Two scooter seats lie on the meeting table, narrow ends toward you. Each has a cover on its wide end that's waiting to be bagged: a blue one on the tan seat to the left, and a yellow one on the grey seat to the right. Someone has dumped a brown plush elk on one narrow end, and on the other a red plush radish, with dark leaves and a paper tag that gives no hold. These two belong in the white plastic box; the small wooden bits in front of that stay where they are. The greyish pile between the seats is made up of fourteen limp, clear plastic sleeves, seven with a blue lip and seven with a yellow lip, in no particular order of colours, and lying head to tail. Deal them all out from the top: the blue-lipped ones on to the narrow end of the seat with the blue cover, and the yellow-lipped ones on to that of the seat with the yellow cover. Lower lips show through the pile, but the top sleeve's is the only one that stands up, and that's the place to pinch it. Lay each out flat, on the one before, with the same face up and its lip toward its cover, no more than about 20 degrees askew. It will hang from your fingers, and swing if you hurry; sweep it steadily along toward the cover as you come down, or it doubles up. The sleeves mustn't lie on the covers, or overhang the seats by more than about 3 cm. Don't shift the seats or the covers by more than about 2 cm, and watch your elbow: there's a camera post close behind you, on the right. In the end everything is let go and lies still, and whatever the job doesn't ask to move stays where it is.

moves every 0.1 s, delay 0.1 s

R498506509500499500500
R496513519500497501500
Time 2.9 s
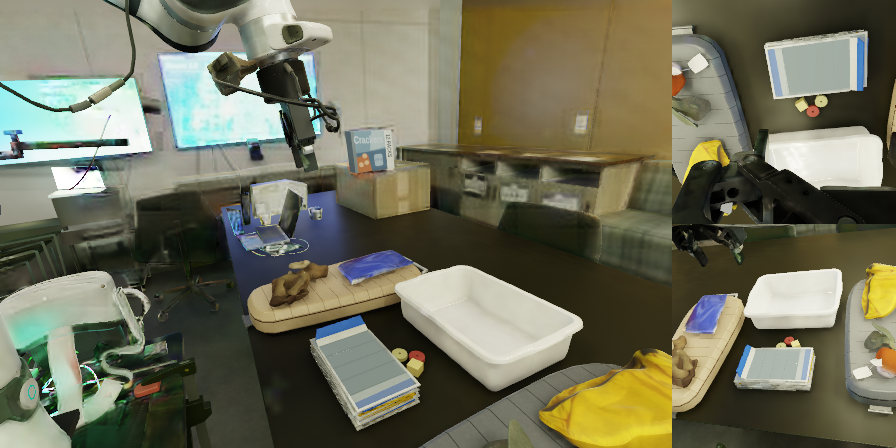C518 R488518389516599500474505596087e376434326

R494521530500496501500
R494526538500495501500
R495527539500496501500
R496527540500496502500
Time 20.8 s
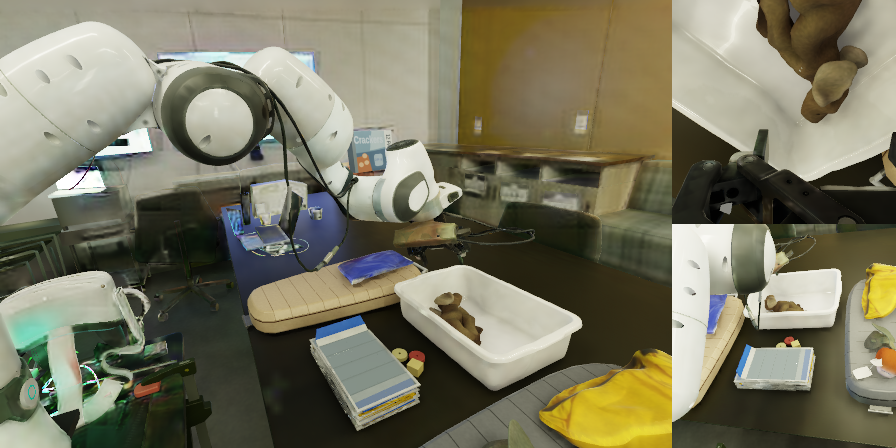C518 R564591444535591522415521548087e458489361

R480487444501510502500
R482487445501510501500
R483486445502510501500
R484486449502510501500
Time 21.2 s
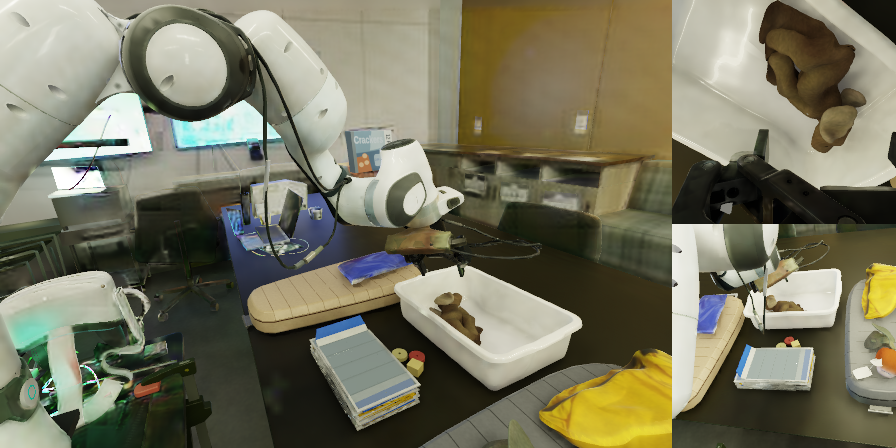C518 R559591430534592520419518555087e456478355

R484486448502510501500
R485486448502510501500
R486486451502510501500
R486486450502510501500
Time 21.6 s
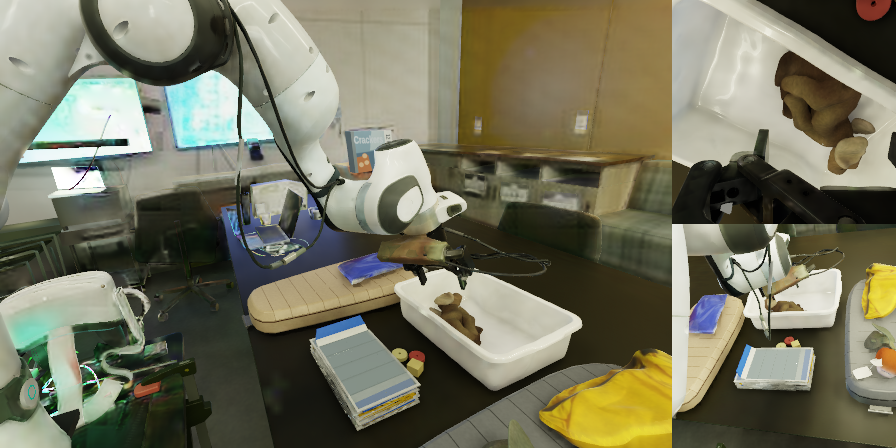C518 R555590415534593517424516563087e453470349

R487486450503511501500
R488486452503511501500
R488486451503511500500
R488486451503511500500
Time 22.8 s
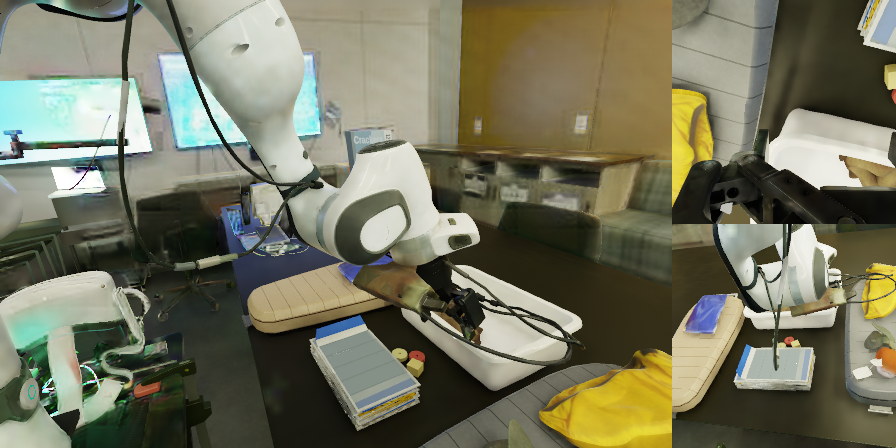C518 R544589374532594512444509582087e445455334

R490486454503510500500
R491486456503510500500
R491486455502509499500
R492486453502509499500
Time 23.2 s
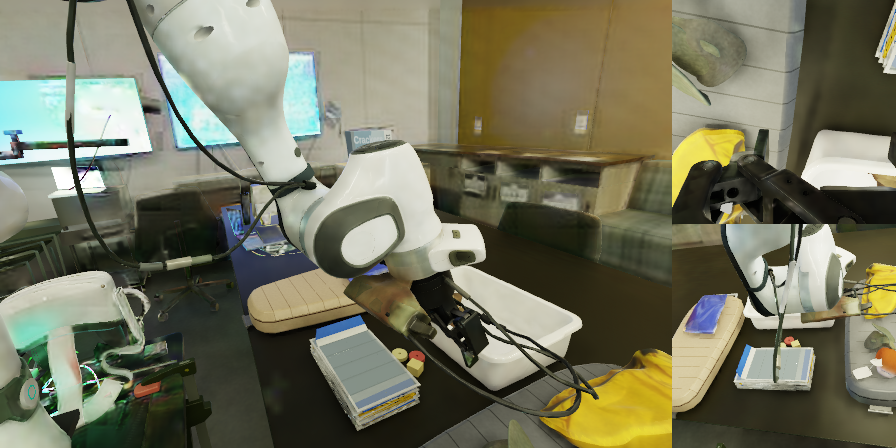C518 R540589360531595510453506588087e442452329

R492486455502508499500
R492486454502508499500
R492486453502508499500
R493486454502508499500
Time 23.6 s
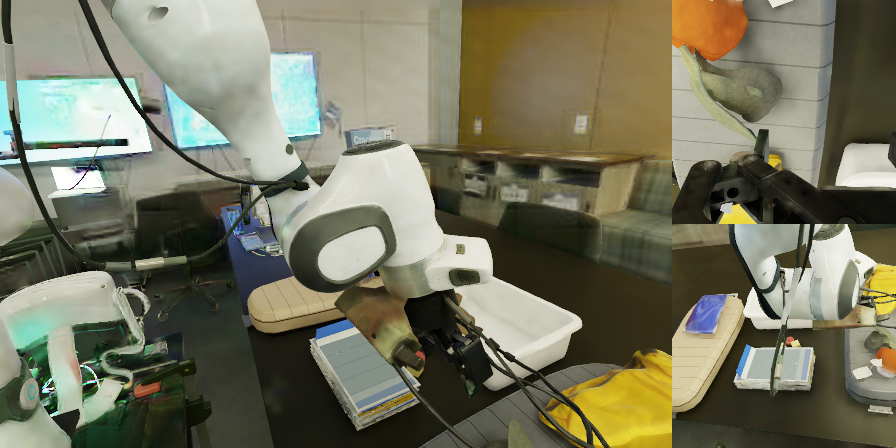C518 R537588347530595508462504592087e439450324

R493488453502508499500
R494490455502508499500
R494491459502507499500
R496491468501505498500
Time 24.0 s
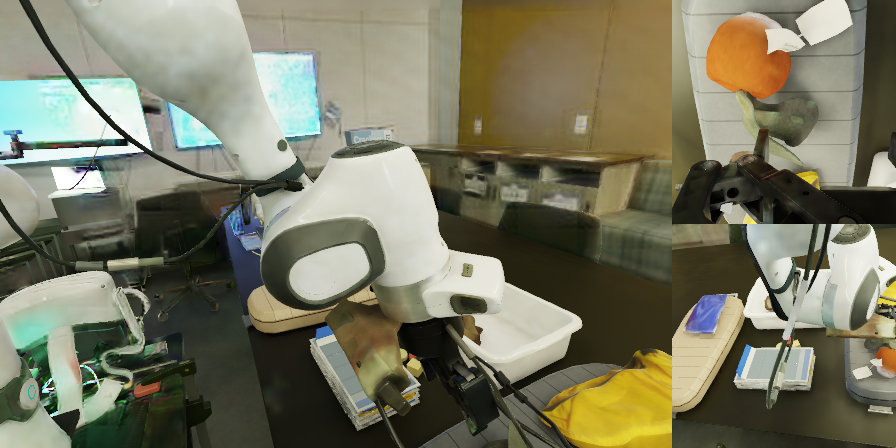C518 R533588334529595507471501596087e436448319

R498494475501504498500
R500496480501504498500
R502498483501504498500
R503498485500503498500
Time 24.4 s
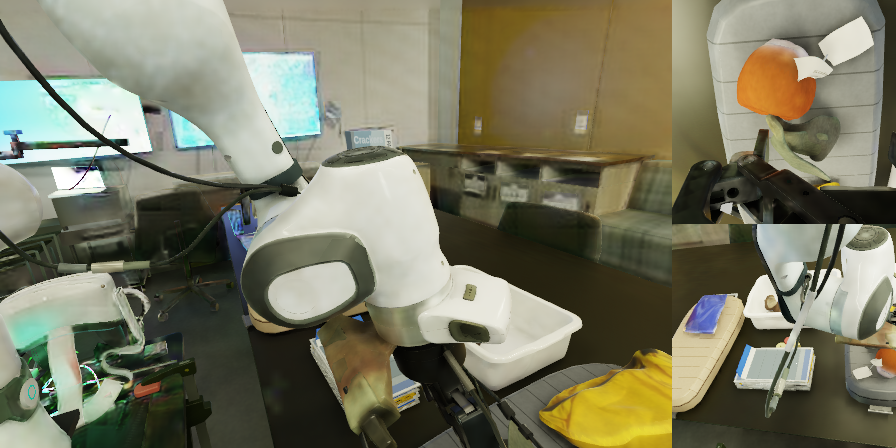C518 R531589327528596507476500597087e435448316

R505499486500503497500
R505500486500503497500
R506500486500503497500
R506501486501503498500
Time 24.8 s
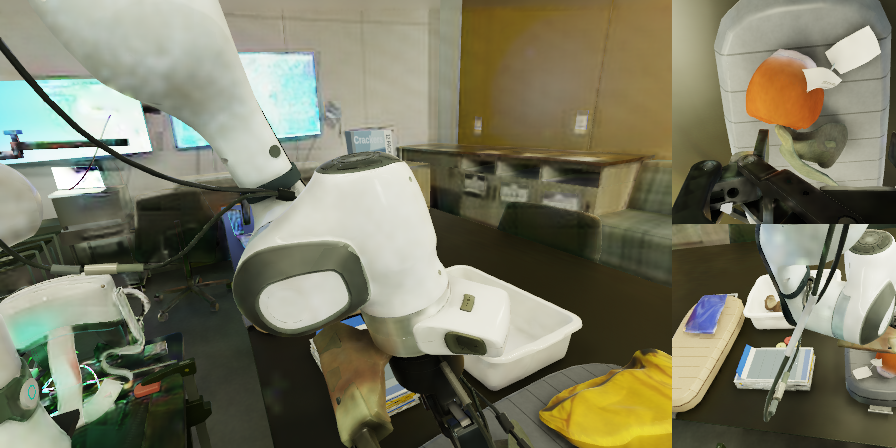C518 R530591325528596506478500597087e435448315

R507501487501503498500
R508499488500502497500
R509498491500501497500
R509497492500501497500
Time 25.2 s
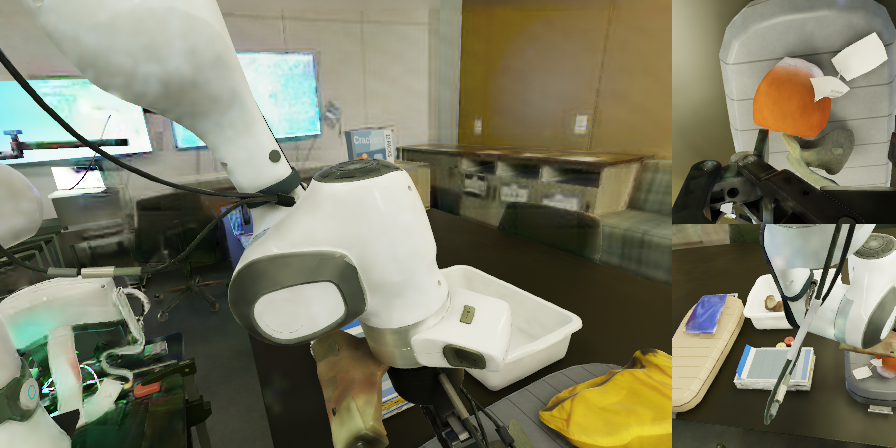C518 R529592323527596506479499598087e435448314

R509496493500501497500
R509496493500501497500
R509496493500501497500
R508497493
R506498495
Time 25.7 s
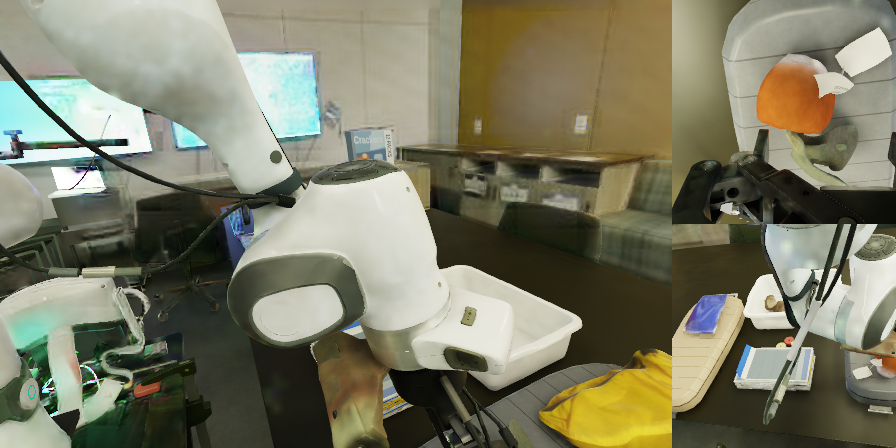C518 R530591322529596506481499598087e435448314

R505498498
R504499500
R503499501
R503500501
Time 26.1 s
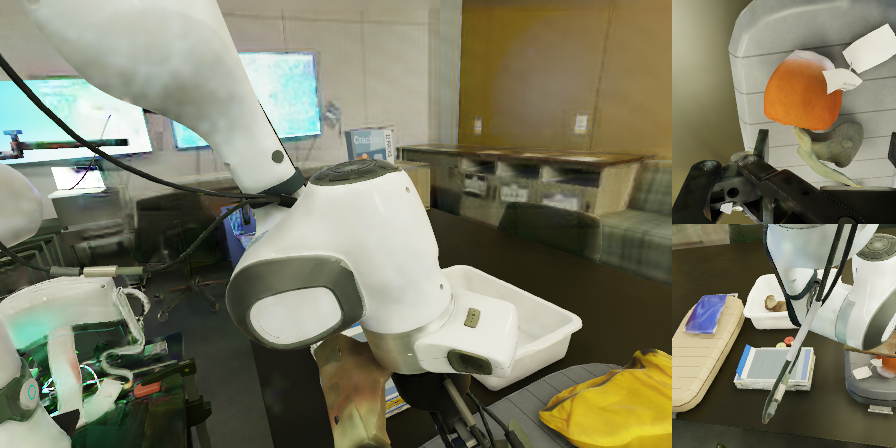C518 R531591321530595506480500598087e435448314

R502500501
hold
hold
hold
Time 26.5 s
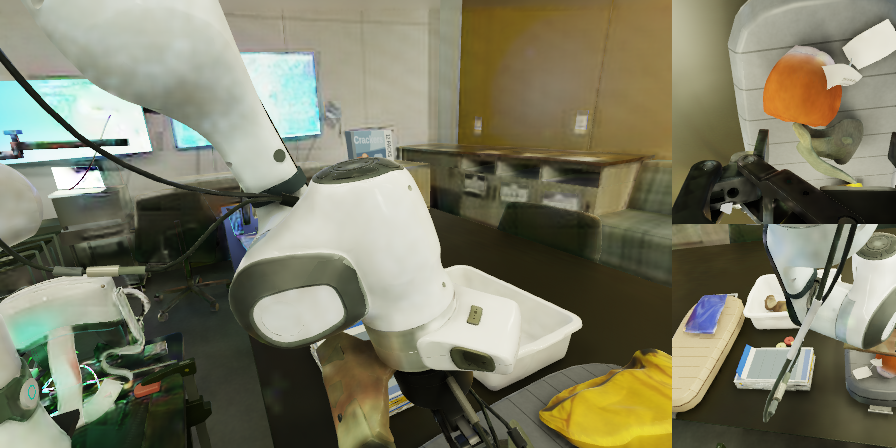C518 R531591321530595506480500598087e436449314

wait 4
R501506498
R503513495500499501500
R506522494
R509528493500498500500
R512532496
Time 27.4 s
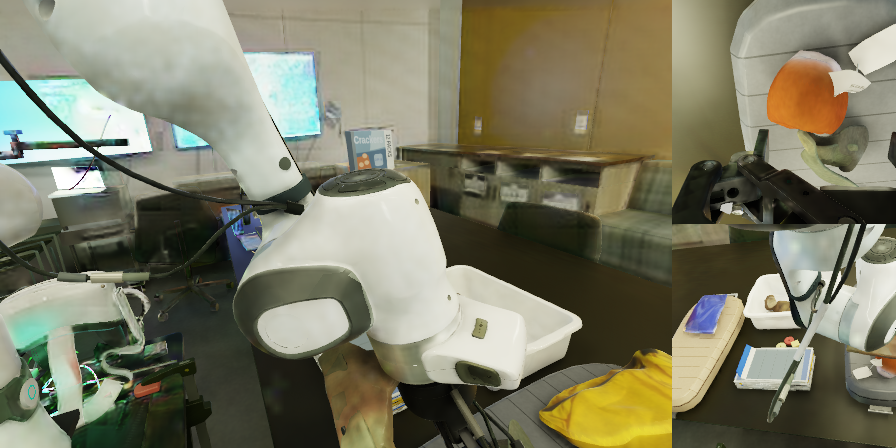C518 R532594319529596506480500598087e438451313

R514534499
R515533502
R515532503
R514527503
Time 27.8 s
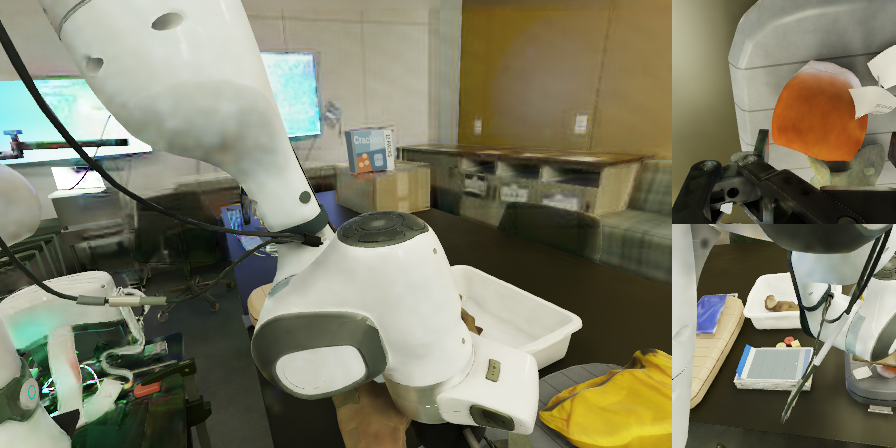C518 R534604319528596507480499598087e445457312

R513522502
R510515501
R508509501
R506504500
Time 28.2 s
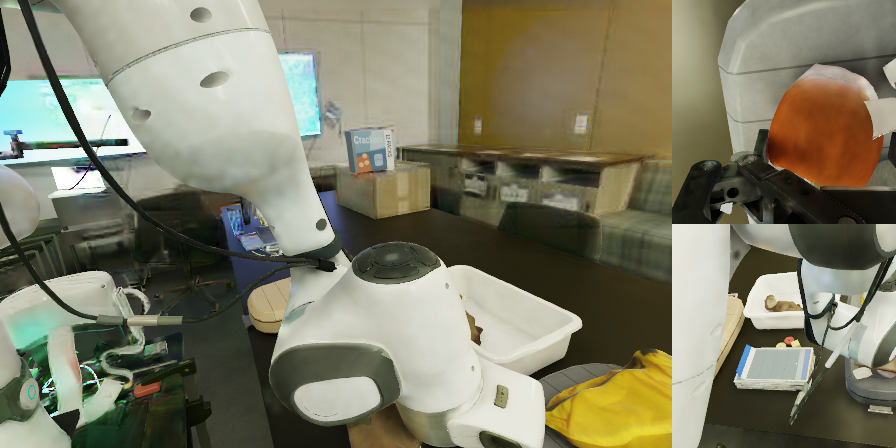C518 R536610319528596507479499598087e450462312

R505501500
R504499500500499498460
R503499500500499498460
R502499500500499498460
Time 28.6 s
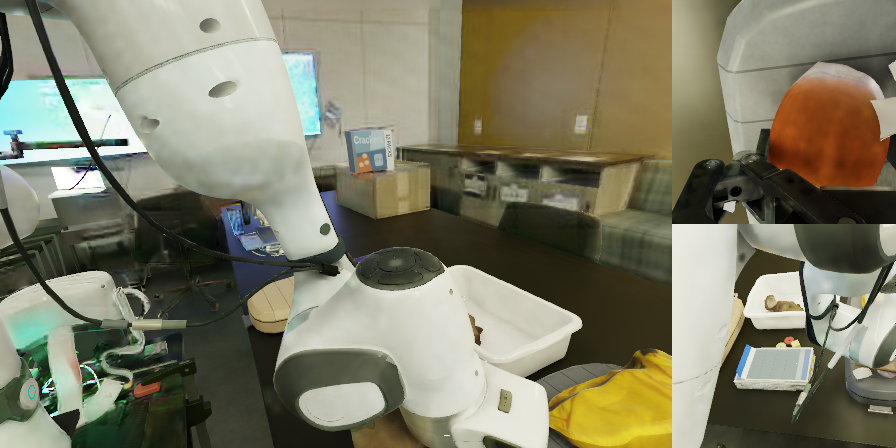C518 R537611319528596507479499598080e451463312

R502499500500499498460
R501500500500499499460
R500501500500500499460
R500500500500500499460
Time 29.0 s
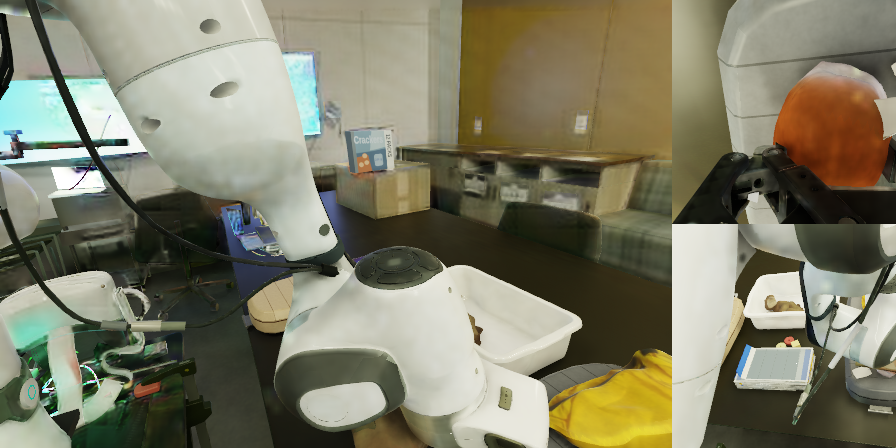C518 R538611320529595507478500598064e451463312

R499500500500501500460
hold
hold
hold
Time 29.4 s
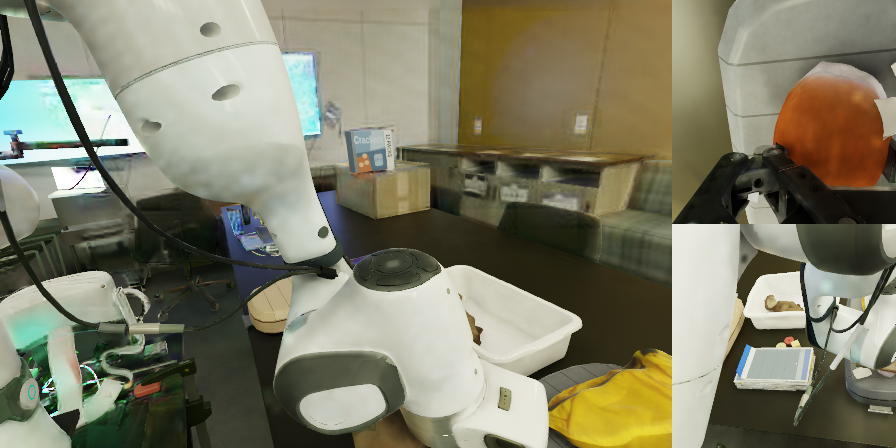C518 R538611319530595507478500597064e451464312

hold
R499491500
R499483500
R499467500
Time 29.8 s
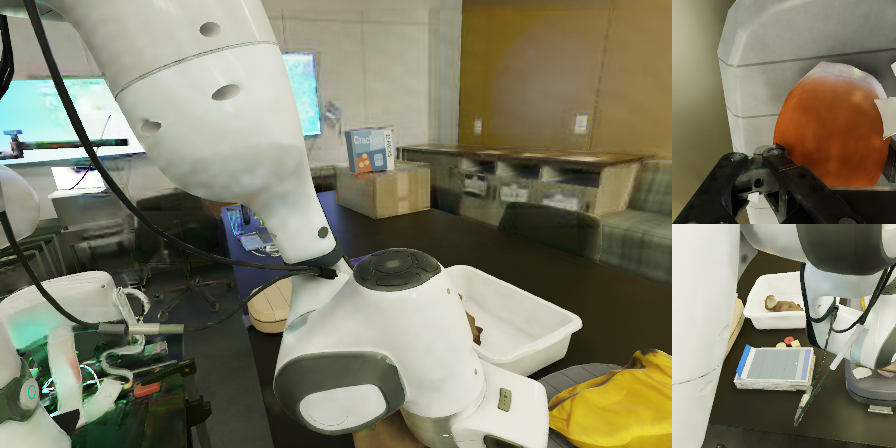C518 R538611319530595507479500598064e451463312

R498452500
R495442501
R490437501
R487452502
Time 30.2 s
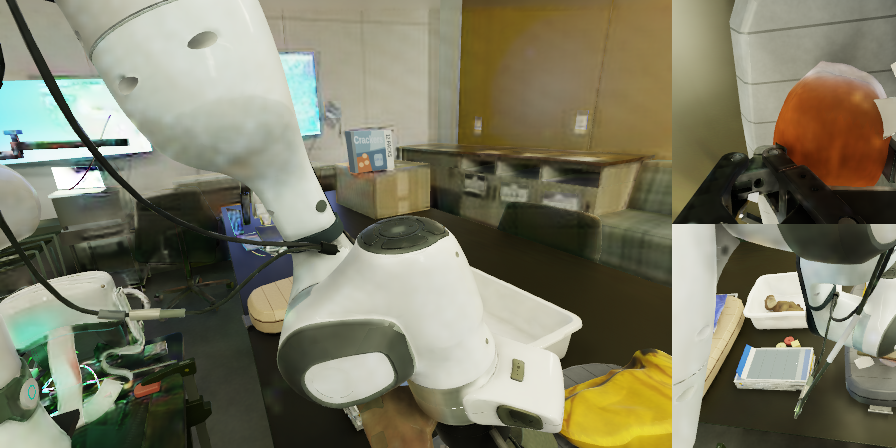C518 R541601319532595506479501598064e447459312

R485470502
R484485503501500503490
R486494504501500503490
R488497504501500503490
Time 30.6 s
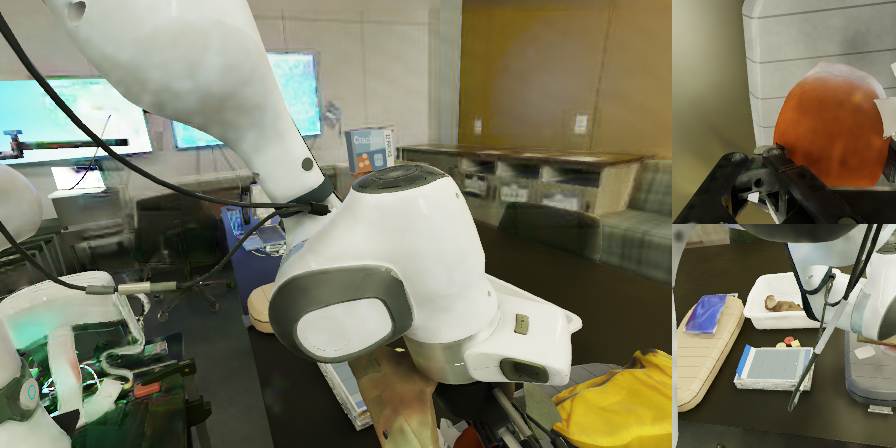C518 R540592318532595506479501598064e440452313

R490496504
R493494504
R495494502
R497495501
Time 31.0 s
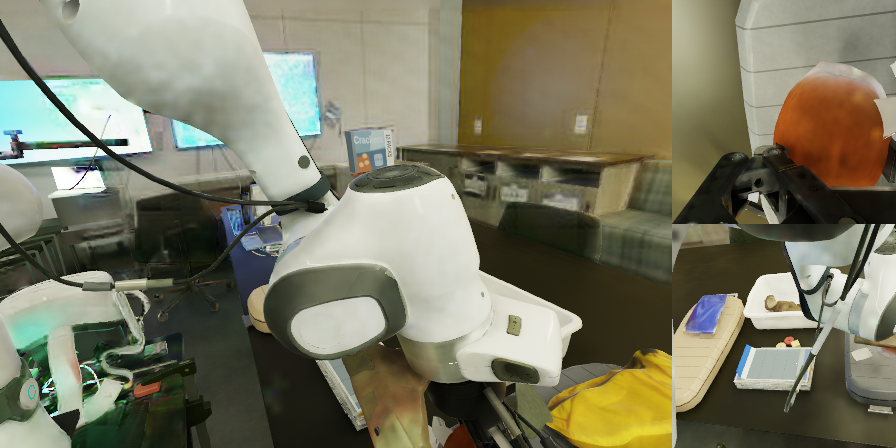C518 R538592319530595507479500598064e439452313

R498497499
hold
R500502499
R501502499
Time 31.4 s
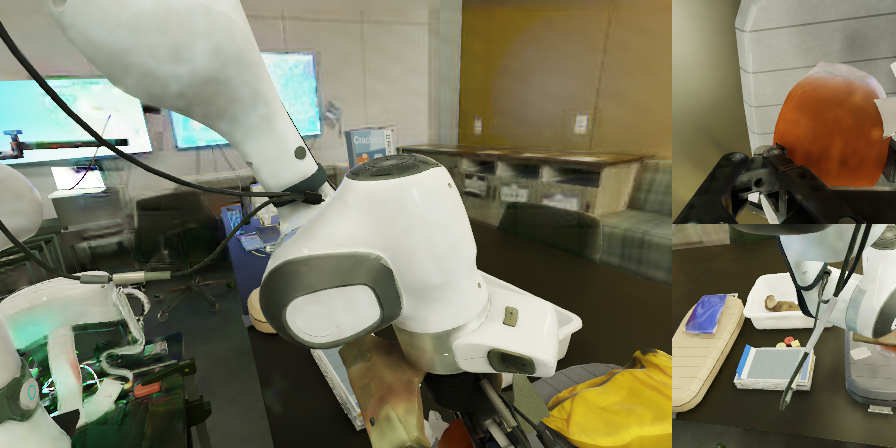C518 R537590319529595506479500598064e438451313

R502502500
R502502500
R502502501
R502502501
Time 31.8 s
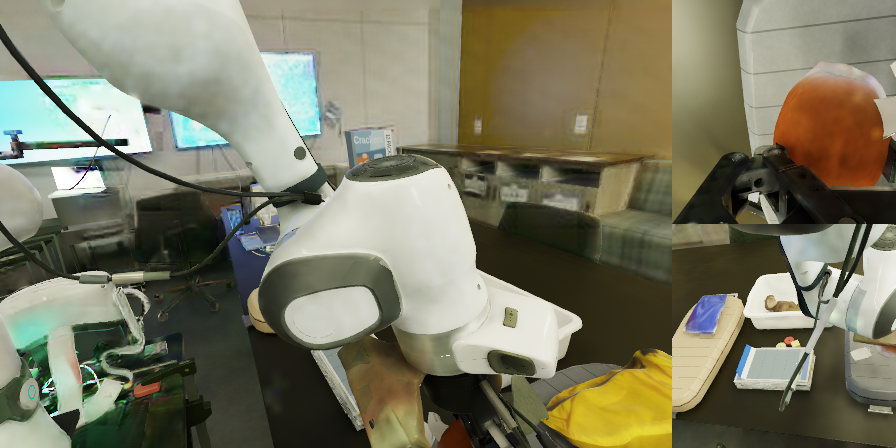C518 R537591319529595506478500598063e438451313

R502502501
R502502501
R507501510
R513500520
R520499533501499499490
R526498540
R526499539
R527500538501501499490
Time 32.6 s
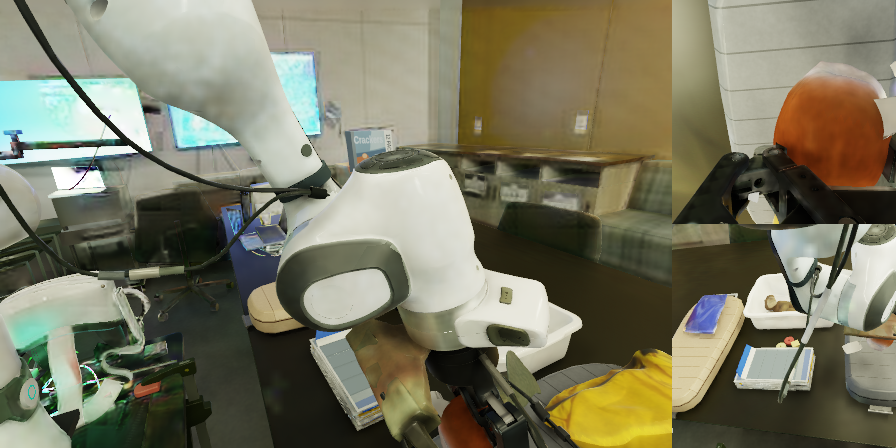C518 R541590329530595508475500597063e440451316

R528501538
R528501535
R529501537500502500490
R530501538500501500490
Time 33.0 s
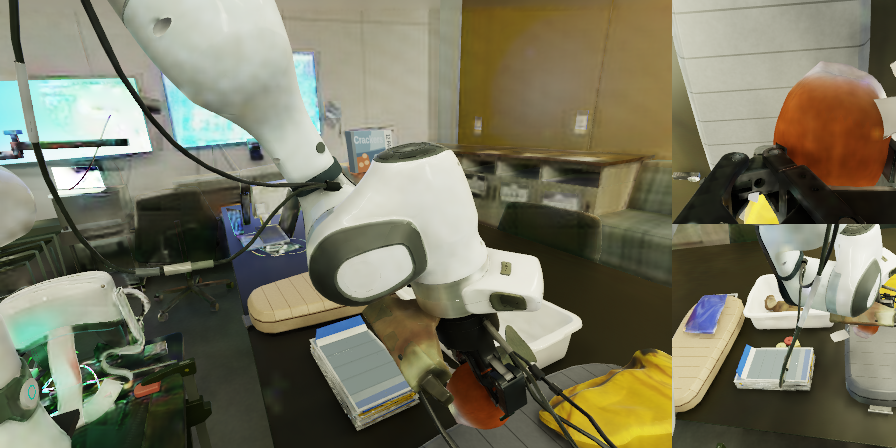C518 R547589341531595510474499597063e443454322

R530501537
R530501537500501499490
R531501538
R530502536
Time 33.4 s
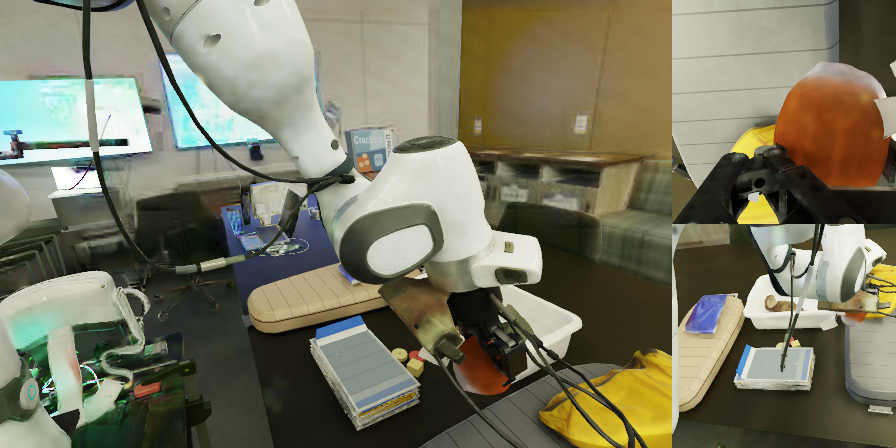C518 R553588353532594512473497596063e446456327

R530502537499501499490
R531502538
R531502537499500499490
R531502537
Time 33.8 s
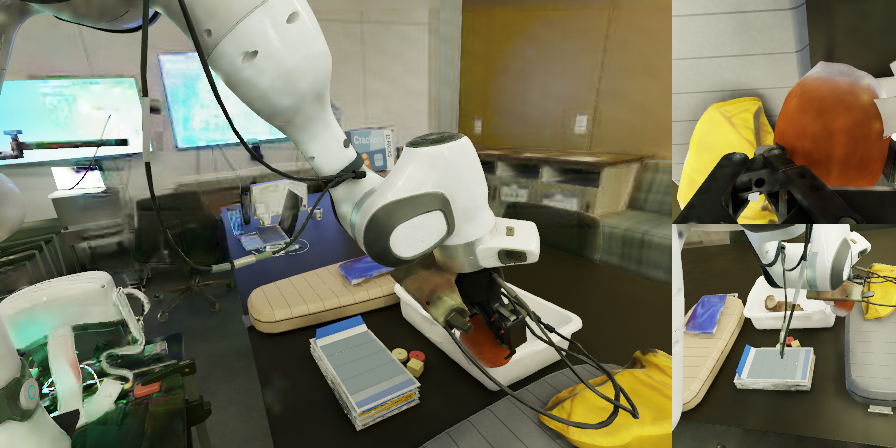C518 R560587366532594513472496596063e449460332

R532502538
R532502536498501499490
R533502538
R533502538498501498490
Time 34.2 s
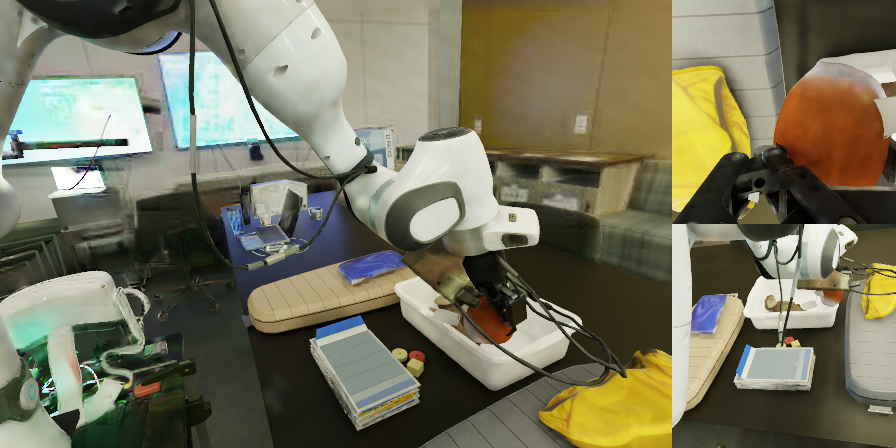C518 R566586378532594515470495595063e453465337

R533503537498501498490
R533503537498500498490
R534503538498500498490
R533503537497501498490
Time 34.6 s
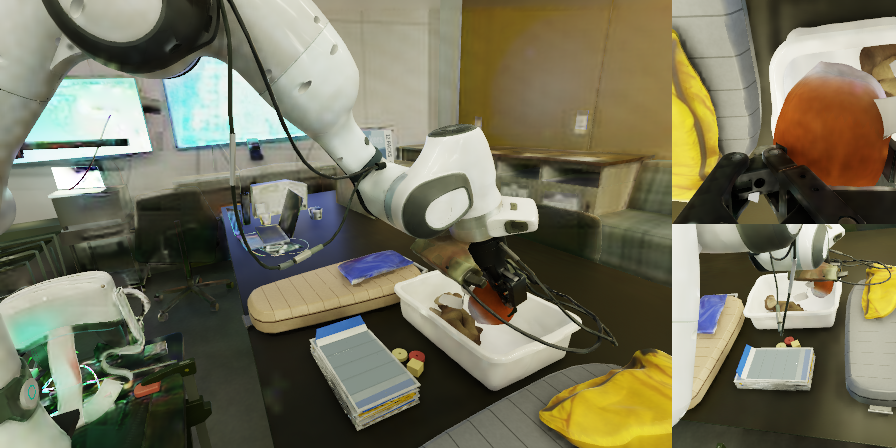C518 R572585390533593516468495595063e456471343

R534504538497501497490
R534506540497501497490
R534507539498501497490
R533517536498501497490
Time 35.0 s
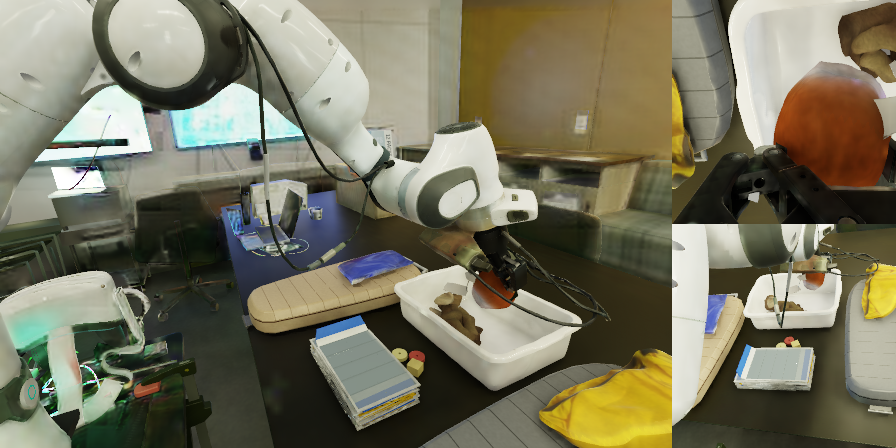C518 R579585402533593517467494594063e459479348

R533527533498501497490
R530532529497501497490
R526541521497502497490
R522546514497502496490
